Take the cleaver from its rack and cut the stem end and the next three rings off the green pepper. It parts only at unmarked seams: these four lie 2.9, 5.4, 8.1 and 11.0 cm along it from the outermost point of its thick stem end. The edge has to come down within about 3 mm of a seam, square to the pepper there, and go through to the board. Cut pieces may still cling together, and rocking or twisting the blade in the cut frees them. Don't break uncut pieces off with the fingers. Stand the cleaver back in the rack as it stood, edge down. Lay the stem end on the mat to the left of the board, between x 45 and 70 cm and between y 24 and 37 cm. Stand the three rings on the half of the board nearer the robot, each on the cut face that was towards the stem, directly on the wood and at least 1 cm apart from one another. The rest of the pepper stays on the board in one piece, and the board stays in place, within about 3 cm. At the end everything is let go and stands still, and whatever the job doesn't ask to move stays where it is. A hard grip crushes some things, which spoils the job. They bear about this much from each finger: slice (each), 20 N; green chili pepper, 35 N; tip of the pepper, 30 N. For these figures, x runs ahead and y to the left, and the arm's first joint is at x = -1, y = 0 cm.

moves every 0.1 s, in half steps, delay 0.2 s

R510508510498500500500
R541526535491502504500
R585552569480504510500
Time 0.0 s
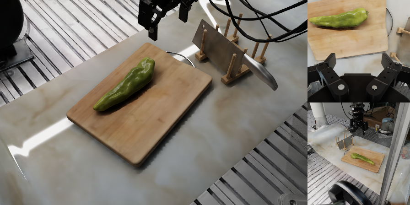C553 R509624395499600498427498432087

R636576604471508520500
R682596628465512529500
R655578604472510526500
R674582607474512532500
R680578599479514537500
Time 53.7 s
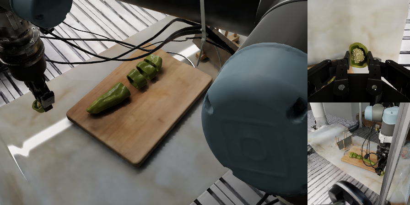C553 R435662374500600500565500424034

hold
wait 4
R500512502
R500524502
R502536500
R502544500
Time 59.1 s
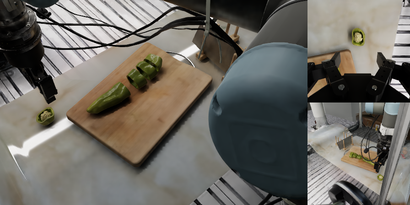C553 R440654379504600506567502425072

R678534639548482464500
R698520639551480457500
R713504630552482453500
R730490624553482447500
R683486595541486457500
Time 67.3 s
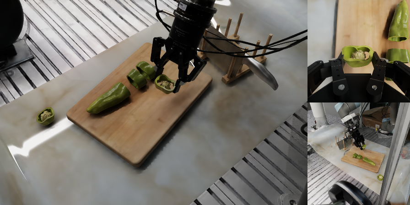C553 R509660385466583455580500440053

R504538479477500517500
R505542483480500514500
R505544485484500511500
R504538489487502509500
R502530491491502506500
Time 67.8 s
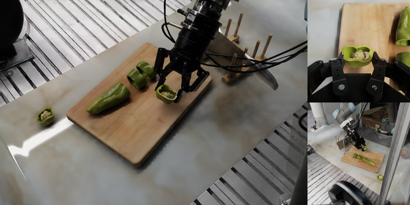C553 R509666381459573445580499440053

R501522496494502503500
R502514498
R500508500
R500504502498500502515
R500502502498500502515
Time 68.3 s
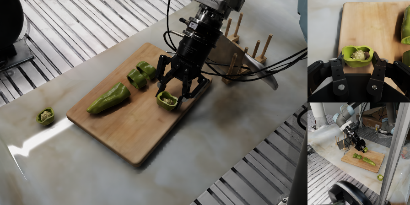C553 R510669380457570443580499439053

R500468502498500500515
R500436502500500500515
R496430513512502489505
R490434524526502479500
R486446533537502468500
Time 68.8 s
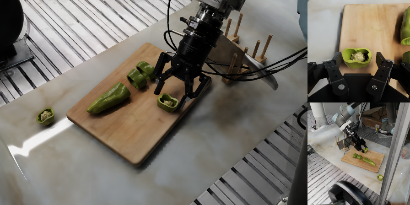C553 R510666380457569442580499439068

R481458540545504461500
R480462545549504458500
R479464549553504457500
R479464549553504457500
R477464551555504457500
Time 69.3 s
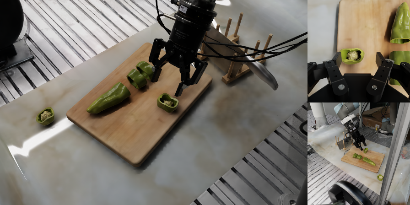C553 R508659385471586458578497438068

R477464551555506457500
R477464551555506457500
R477462549555506457500
R477462549555506457500
R475460550553504457500
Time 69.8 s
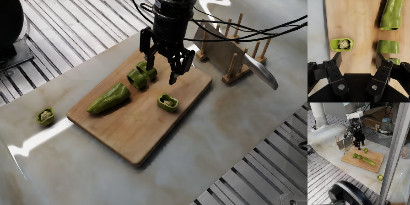C553 R505655392492598484576496436068

R475460550553504457500
R481468538541504468500
R485478527528502478500
R491486516518502486500
R494492509509500494500
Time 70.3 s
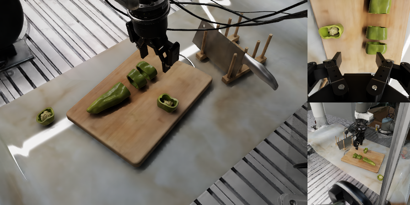C553 R502651399513599508574496433068

R495494505
R496496503
R498496502
hold
hold
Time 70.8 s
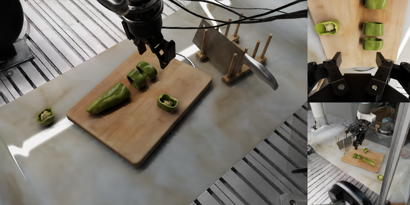C553 R501650400515598512574497433068

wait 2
R502506502501502496500
R505520507509504486500
R509536517519506472500
R509550527532508457500
R503552536547508448500
R492546542558506444500
R478534543565502447500
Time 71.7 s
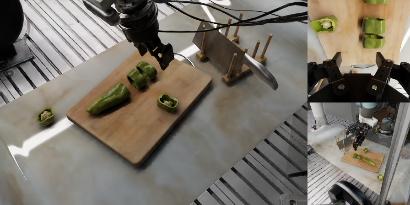C553 R503654402528594520572494430068

R466520537563498455500
R465508529553496467500
R471502518537496479500
R482502510522498488500
R491502504511498494500
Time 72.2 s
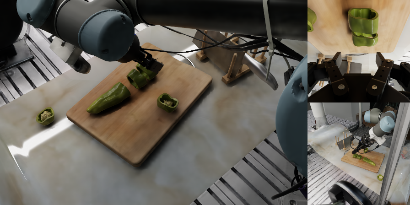C553 R499657408548575546570498429068

R496502501506500497500
hold
hold
hold
hold
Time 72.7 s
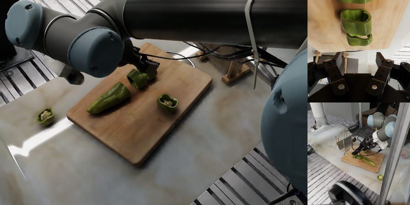C553 R498657409550571550570500429068

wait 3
R500514500
R500524500
R500536498
R500544498
R502548498
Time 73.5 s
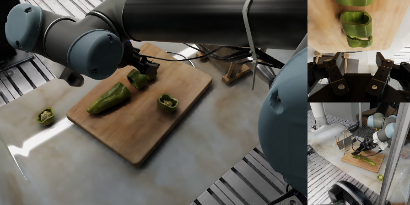C553 R498659409550571550570500429068

R502550498
R500550498
R500538498
R500528498
R500520500
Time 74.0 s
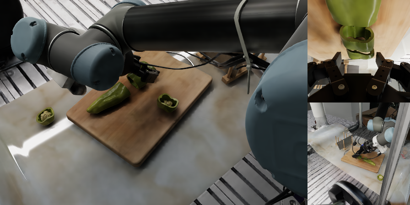C553 R498666408550571550570500429068

R500512500500500500482
R500506500500500500482
R500502500500500500482
hold
R498464500500500500491
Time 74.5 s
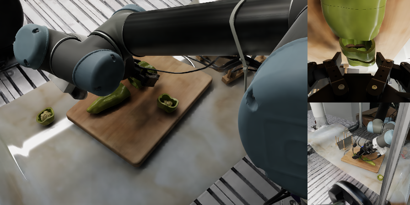C553 R498668408550571550570500429058

R498430500
R500424488490500510500
R499426476478498521500
R501440465467498529500
R502452459460498534500
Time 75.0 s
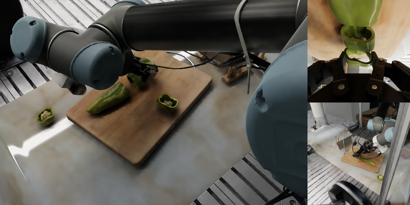C553 R498662407549573548570499429049

R501458455456498537500
R501462453454498537500
R499464451455498539500
R498464449455498539500
R498464449455498539500
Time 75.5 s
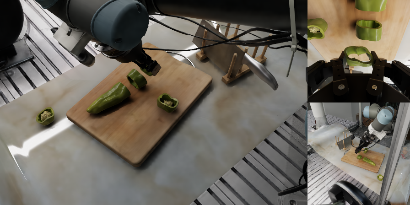C553 R499657401535589530571496430049

R498462449453498540500
R501462451453500540500
R501462451453500540500
R501462451453500540500
R501460451455498539500
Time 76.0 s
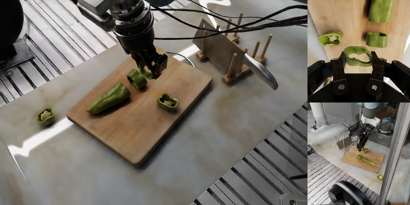C553 R499653393516599507573493432049

R499468464465498531500
R499474476478500521500
R498482488488500512500
R499488494495500507500
R500492498
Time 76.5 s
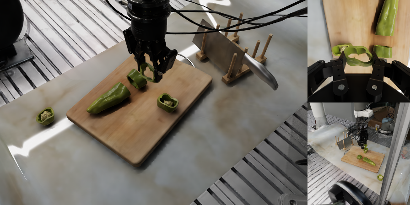C553 R499649387500599488574492434049

R500492500
R500494500
hold
hold
hold
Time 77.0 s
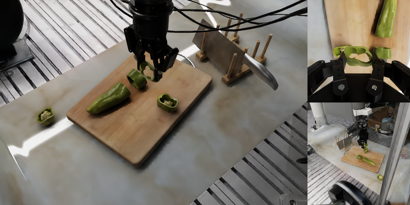C553 R499648387498599487575493434049

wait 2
R500512492491500506500
R501520484482500512500
R501526475477500519500
R500532469472500522500
R502534467468500525500
R500534467468498525500
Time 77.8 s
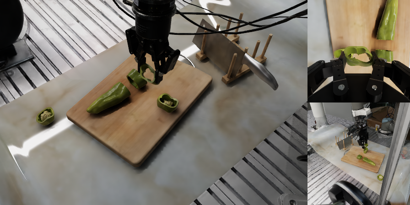C553 R499650384493598481575492434049

R499534465467498527500
R499534465467498527500
R501534465467500527500
R501534465467500527500
R501534465467500527500
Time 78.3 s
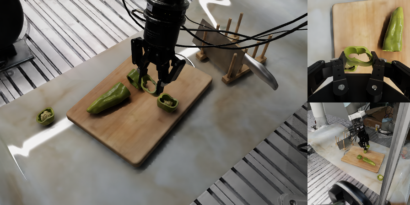C553 R499655379481592464577491436049

R501534465468500527500
R499534465467500527500
R499534465467500527500
R500534467467498527500
R501536473472500522500
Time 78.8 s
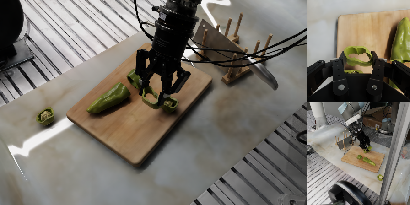C553 R499660374469581450578491438049

R502540477477500519500
R500544482481500516500
R501546484484500513500
R500540488488500511500
R500532492491500508500
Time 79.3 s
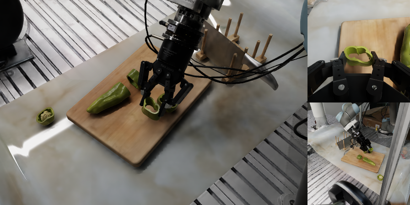C553 R500665370462570440579491440049

R499522496495500505500
R500514498
R500508500
R500504500498500500514
R500502500500500500514
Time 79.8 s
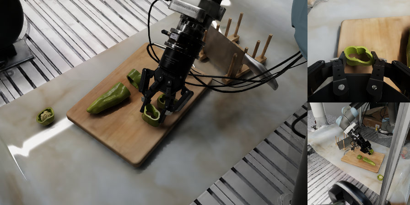C553 R500669369460567437580492440049

R498470500500500500514
R498436500500500500514
R494430513512500489505
R491434528526502479500
R489446539539502468500
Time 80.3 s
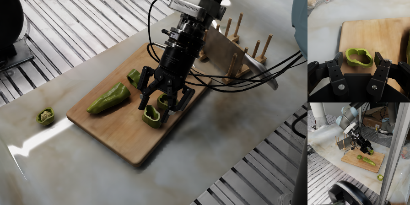C553 R500665369460567437580491440063

R486456545548502462500
R486462552551502459500
R484464554553502457500
R482464554555504457500
R482464556555504457500
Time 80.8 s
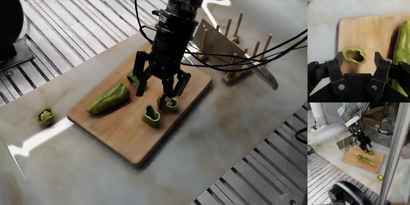C553 R498659374473584453578490438063

R482462556557504456500
R482462556557504458500
R482460556557502458500
R482460556557502458500
R482460556557502456500
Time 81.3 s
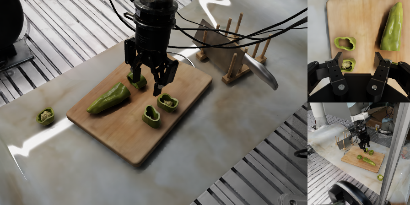C553 R497655382494598479574490434063

R482460556555502457500
R484470542543502467500
R487478529528502478500
R491486516518502488500
R494492509509500494500
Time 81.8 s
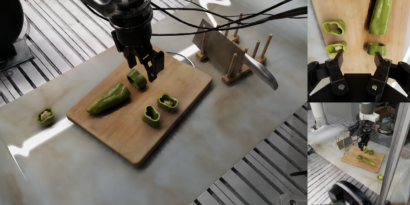C553 R495649390515599505572493431063

R497494505
R496496503
R498498502
hold
hold
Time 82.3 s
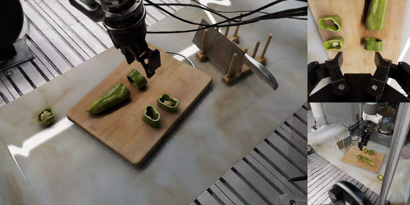C553 R494648391518598509572493431063

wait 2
R502506502502502498500
R508520509509504486500
R512538520521506471500
R514552530535506459500
R508556541549506448500
R497550547561504445500
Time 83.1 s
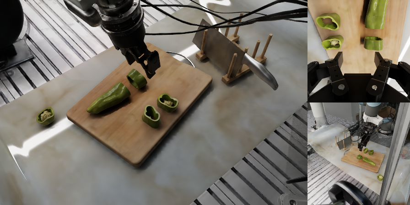C553 R495652393527595515570492429063

R483536548567500448500
R470522543565496457500
R468512533555494467500
R474504521537496479500
R482500512522496488500
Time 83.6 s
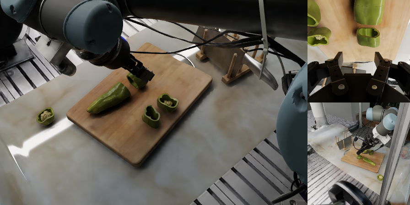C553 R494658399548578540568496426063

R489500506513498493500
R494500503506500497500
hold
hold
hold
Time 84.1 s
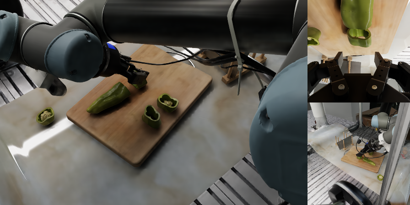C553 R492658401552571548568500427063

hold
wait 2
R502512500
R502524498
R502536498
R504544497
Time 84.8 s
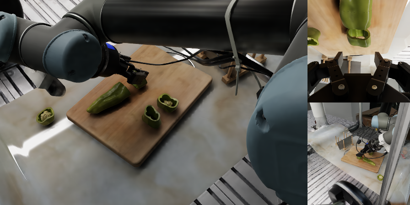C553 R491658401552571548568500427063

R502548498
R502550498
R502552500
R502540500
R502532500
